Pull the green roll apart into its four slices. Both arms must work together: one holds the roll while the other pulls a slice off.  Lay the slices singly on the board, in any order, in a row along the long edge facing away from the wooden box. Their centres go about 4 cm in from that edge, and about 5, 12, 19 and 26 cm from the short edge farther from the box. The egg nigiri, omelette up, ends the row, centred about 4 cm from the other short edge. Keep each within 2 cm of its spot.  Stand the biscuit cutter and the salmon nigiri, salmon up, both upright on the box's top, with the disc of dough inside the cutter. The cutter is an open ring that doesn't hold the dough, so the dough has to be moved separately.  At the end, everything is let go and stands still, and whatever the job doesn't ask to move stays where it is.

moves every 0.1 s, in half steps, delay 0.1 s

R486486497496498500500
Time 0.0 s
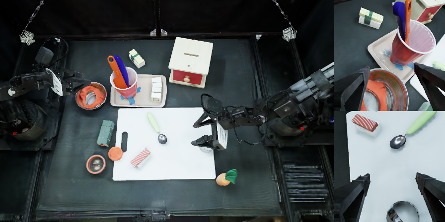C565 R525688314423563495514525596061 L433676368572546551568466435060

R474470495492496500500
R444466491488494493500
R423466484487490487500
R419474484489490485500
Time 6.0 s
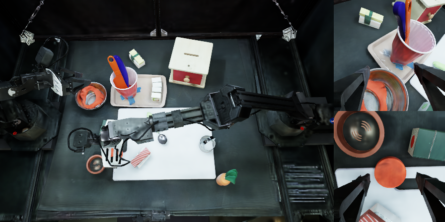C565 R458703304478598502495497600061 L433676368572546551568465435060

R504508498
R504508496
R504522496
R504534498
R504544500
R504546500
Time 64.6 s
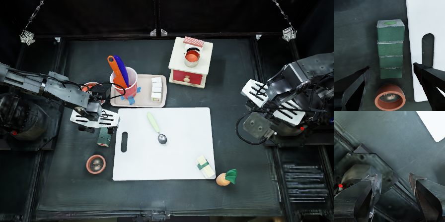C565 R573655322502600505420499560042 L447699325498600499599502487059

hold
hold
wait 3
L500514500
L502526498
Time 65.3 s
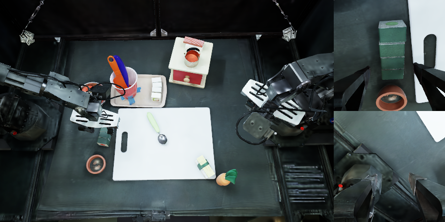C565 R573655322502600505420499560042 L447700325497600500599503487059

L502536498
L504540496
L504540498
L500538498
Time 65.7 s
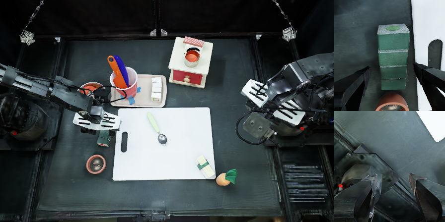C565 R573655322502600505420499560042 L447707325497600500599503487059

L502522498
L500510498
hold
hold
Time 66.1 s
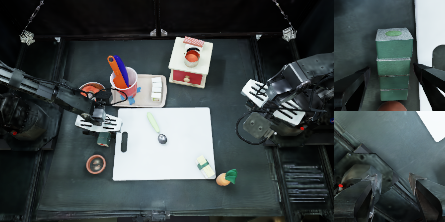C565 R573655322502600505420499560042 L447710325497600500599503487059

hold
hold
R488490491502496500500 L502500498500502498460
R477478481502494498500 L502500498500502498460
R456490466504488496500 L500500498500502500460
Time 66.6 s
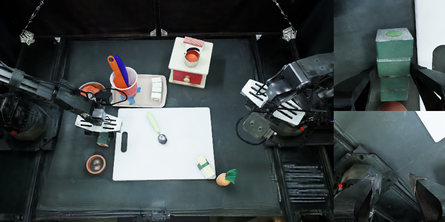C565 R572654321503600505419499559042 L447710325497600500599503487037

R442506457506486496500 L500498498500502500464
R436516455506486498500 L500500498500500500464
R434522453506486498500 L500500498500500500464
R434524453506484498500
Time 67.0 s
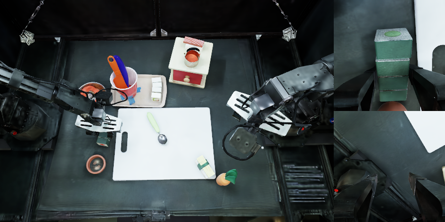C565 R562657315505599510415499553042 L447710325497600500599503486036

R434528455506484498500
R432528455506484498500
R432528455506484498500
R432528457506484498500
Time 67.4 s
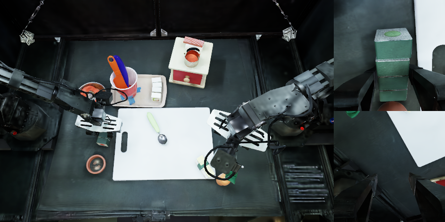C565 R550662308507599514410500544042 L447710325497600500599503486036

R432528461506484498500
R430528463506484500500
R427528467506484500500
R427528471506484500515 L500486500
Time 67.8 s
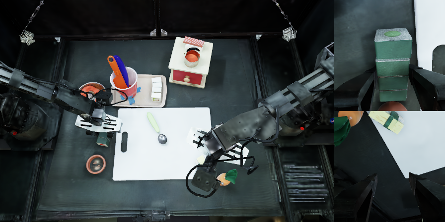C565 R538669302508598520407501536042 L447710325497600500599503486036

R425528472508484500515 L500472500
R425526476508484500508 L504460500
R425524480506484500500 L532454495500496496490
R425522486506484500500 L559452489500492494490
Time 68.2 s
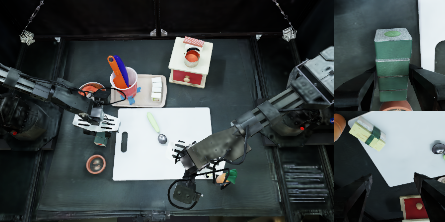C565 R525676298508596525404501526056 L447706324495600500599505486036

R422522490506484502500 L569454485500490496490
R420520498506486502500 L577468484500490496490
R418520504506486502500 L583480484500488498490
R418518506508488502500 L589486482500488496490
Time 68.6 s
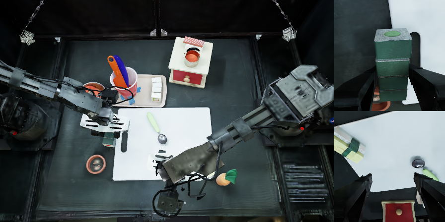C565 R512682297507595530401502516056 L458700321496600500600504492036

R420516508508488502500 L587492480500488496490
R419516510506486504500 L589498480500488496490
R419516512506486504500 L589502482500490496490
R419518516506488504500 L567516489500492496490
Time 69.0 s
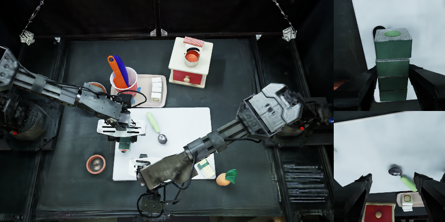C565 R498689298505594535400502507056 L472701317496600499600504498036

R427516515506488502500 L546526494500494496490
R435512515506490504500 L530528499500494496490
R445502513504492506500 L526520501500496496490
R466490508502496506500 L522506503500496496490
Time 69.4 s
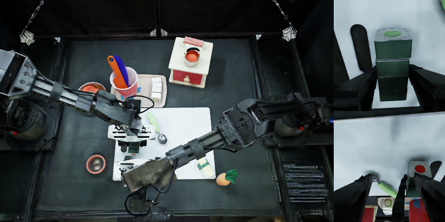C565 R487696300503592539400503500056 L476708316495600500600505500036

R475490511502498504500 L518496503500496494490
R475492511502496504500 L516490503500498494490
R477494511502496504500 L516490503
R479492511 L512490505
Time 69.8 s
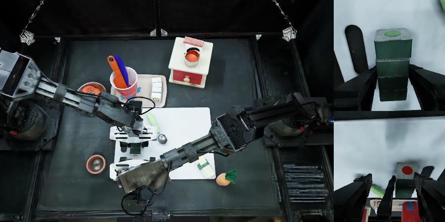C565 R484699301502591541400504497056 L477708315495600500600505501036

R482488509500498506500 L512490505
R482486509500498506500 L512492505
R482486509500498506500 L510492502
R482486509 L506494502
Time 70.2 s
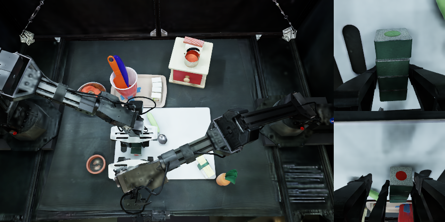C565 R482701302501591542400504496056 L478708315496600500600504501036

R484482507 L502496504
R488476509 L502496504
R490474506 L502496504
R492472506 L502496502
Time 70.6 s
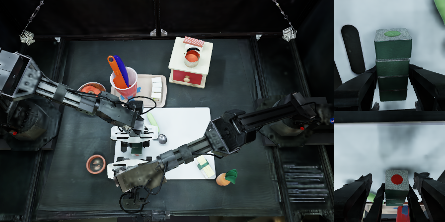C565 R481703302501591542400503495056 L478708316497600500600503501036

R492472504
R492472504
R492474504
R494478502
R496480500
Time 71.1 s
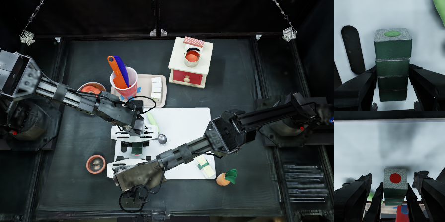C565 R481702303500591542400503496056 L478707316497600500600503501036

R498484500
R498490500
hold
hold
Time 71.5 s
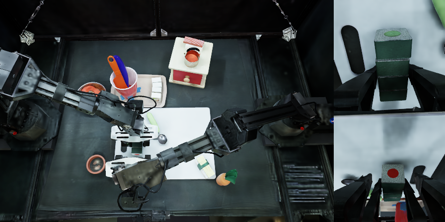C565 R480699303499591541400501496056 L478707316497600500600503501036

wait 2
R499506512
R497512524
R496518536
R498526540502504498500
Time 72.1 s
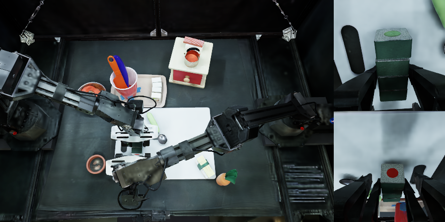C565 R480701306499591541400501495056 L478707316497600500600503501036

R500532534
R503534526
R503524514
R504510506
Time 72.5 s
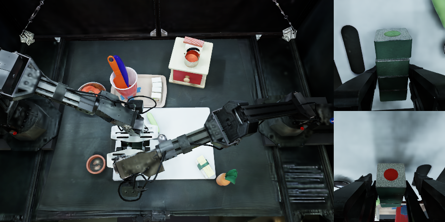C565 R479706311500591542400501496056 L478707316497600500600503501036

R504504500
hold
R504504500
R504504500
R504504500500500500460
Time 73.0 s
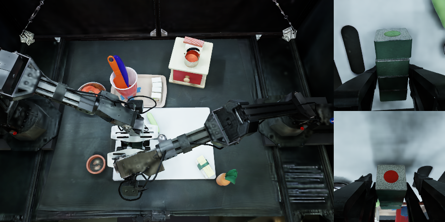C565 R479706311500591542400501496056 L478707316497600500600503501036

R502502500500500500460
R502500500500500500460
R500498500500500500464
R500500502500500500464
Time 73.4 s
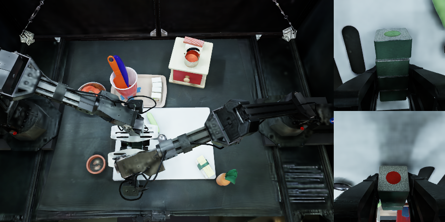C565 R480706311500591542400502497037 L478707316497600500600503501036

R498500500500500500464
R500498490
R499496480
R497498474
R497502468 L500506502
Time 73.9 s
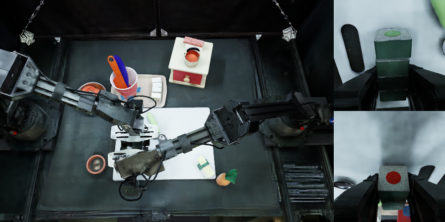C565 R480705311501591542400503498037 L479706315498600499600502501036

R498502464 L498508504
R498502458 L498508506
R498502454 L500506510
R498500448498494502490 L499508512
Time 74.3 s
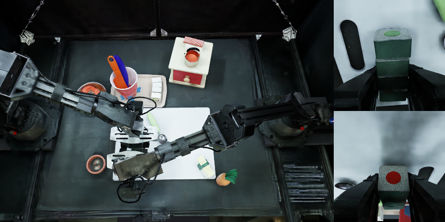C565 R480705309503591542400503501037 L478706314498600499600502500036

R520496449498492504490 L499508512
R546502464500494500490 L498506506
R561496475 L496504498
R569488479 L498502496
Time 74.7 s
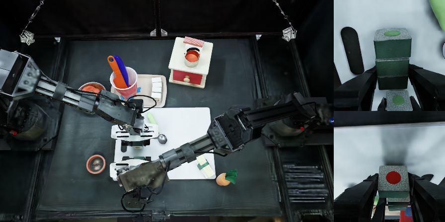C565 R485704302500591542400501498037 L479707316497600500600503502036

R575492479500496498490 L498502496
R579498476500494498490 L498500496
R579508476 L498498496
R579514478
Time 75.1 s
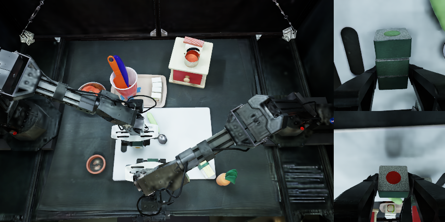C565 R498702300499591542400500496037 L479707316497600500600503502036

R555526485
R533538490
R516530495
R510520496
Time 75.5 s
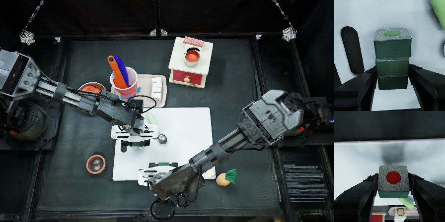C565 R504705298498591542400500495037 L479707316497600500600503501036

R508514496
R508512496
R506510494
R506510494
R506510496500498498519 L500500500498500500518
R504508496500498498519 L500500500500500500518
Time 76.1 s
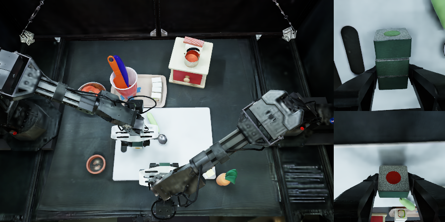C565 R504705298498591542400500495038 L478707316497600499600503502038

R504508500500498498515 L500500502500500500515
R502506500
R502506502
R500504500
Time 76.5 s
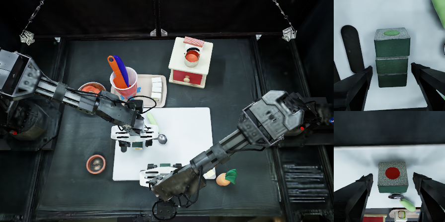C565 R505706298498591541400500495053 L478707316497600499600503502053

R502504500
R502482500 L500502508
R500460502 L499504516
R484438509 L499504522
R465418516 L499506530
R441434529498504506500 L499506530500502500500
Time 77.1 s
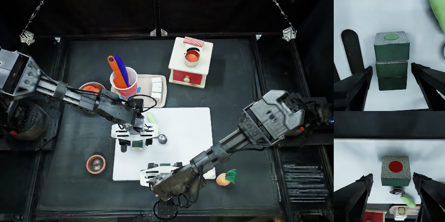C565 R505701298500590543400504493053 L479708318497600499600503501053

R426456547498506506500 L499506528
R442480541498506504500 L499504520
R442494543 L499502512
R434496541 L498502506
